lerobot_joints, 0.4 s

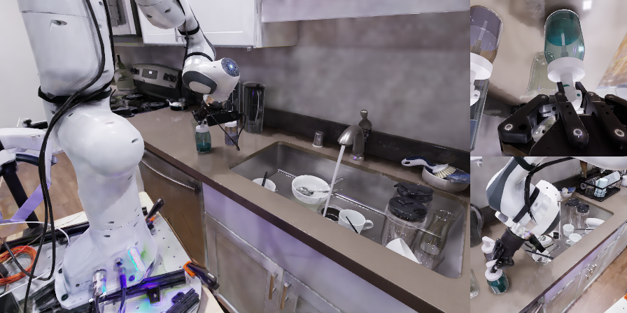R joints 12 3 20 -137 75 145 -117, 433 368 146, 3 70 -72, -100 4 0, 23. Camera -22 -492 468, 53 71 -46, 80 -60 -1
{"j1.pos": 11.7, "j2.pos": 3.4, "j3.pos": 20.0, "j4.pos": -137.1, "j5.pos": 74.7, "j6.pos": 144.7, "j7.pos": -117.5, "grip.pos": 26}

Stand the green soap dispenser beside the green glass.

{"j1.pos": 12.0, "j2.pos": 3.9, "j3.pos": 20.1, "j4.pos": -137.2, "j5.pos": 75.3, "j6.pos": 145.6, "j7.pos": -117.9, "grip.pos": 0}
